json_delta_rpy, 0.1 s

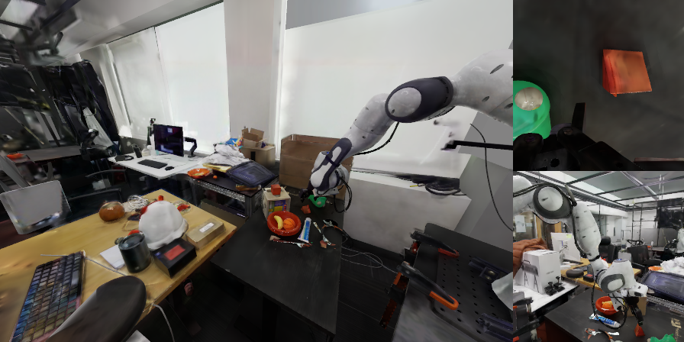R 672 -210 88, 25 -13 -96, 48 88 1, 83. Camera 250 592 616, 70 -62 -37, -66 -75 1

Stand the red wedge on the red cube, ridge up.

{"arm": {"position": {"x": 2.4, "y": -2.3, "z": -11.9}, "rotation": {"roll": -0.3, "pitch": 0.0, "yaw": 0.3}, "grip": 0.94}}
